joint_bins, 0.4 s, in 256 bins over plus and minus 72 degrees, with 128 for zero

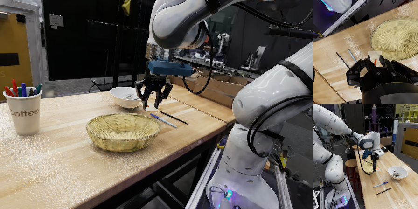R joints -13 -36 11 -163 8 128 28, 332 -18 101, 1 0 -100, 61 79 0, 41. Camera 56 514 350, 40 -84 -37, -86 -48 16

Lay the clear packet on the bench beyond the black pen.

114 133 105 131 111 131 90 5
